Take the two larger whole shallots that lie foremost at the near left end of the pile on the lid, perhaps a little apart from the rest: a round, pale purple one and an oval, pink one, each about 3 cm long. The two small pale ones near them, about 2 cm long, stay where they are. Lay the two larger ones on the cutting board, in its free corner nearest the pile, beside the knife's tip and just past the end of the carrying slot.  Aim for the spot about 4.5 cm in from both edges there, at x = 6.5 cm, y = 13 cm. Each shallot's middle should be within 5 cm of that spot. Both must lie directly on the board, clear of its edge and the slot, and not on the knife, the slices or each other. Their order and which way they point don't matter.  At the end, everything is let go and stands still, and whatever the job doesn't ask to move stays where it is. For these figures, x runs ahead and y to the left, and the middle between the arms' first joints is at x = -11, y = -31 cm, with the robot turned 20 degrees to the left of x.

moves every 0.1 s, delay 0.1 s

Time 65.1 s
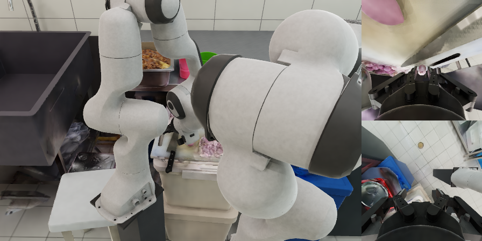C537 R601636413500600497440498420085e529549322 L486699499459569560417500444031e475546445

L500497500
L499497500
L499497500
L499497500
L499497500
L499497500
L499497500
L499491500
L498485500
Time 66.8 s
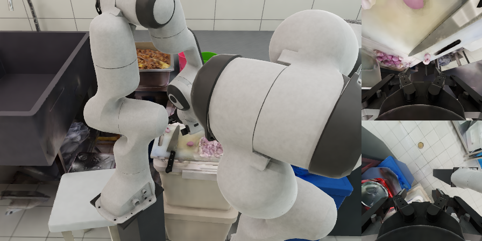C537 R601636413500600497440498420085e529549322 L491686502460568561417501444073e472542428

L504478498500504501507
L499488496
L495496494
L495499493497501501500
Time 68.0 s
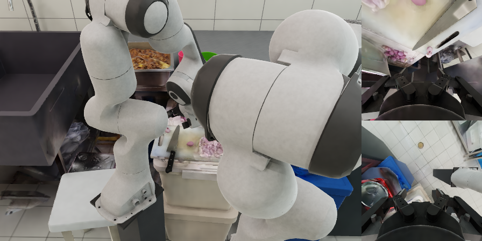C537 R601636413500600497440498420085e529549322 L493679502462568563415500448085e469541416

hold
hold
hold
hold
hold
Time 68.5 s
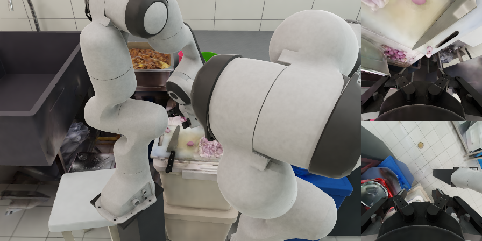C537 R601636413500600497440498420085e529549322 L492679502461568563415500447085e469541416

hold
hold
hold
hold
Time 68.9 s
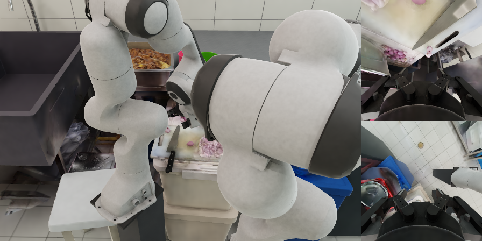C537 R601636413500600497440498420085e529549322 L492679502461568563415500447085e469541416

hold
hold
hold
hold
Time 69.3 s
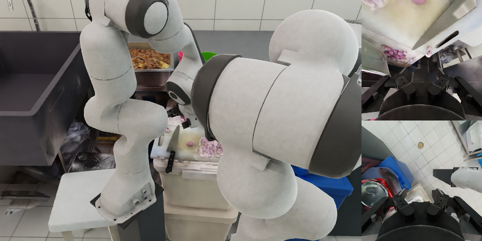C537 R601636413500600497440498420085e529549322 L492679502461568563415500447085e469541416

hold
hold
hold
hold
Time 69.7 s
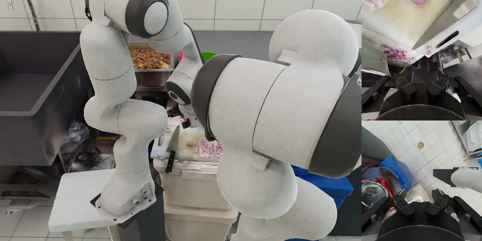C537 R601636413500600497440498420085e529549322 L492679502461568562415500447085e469541416

done
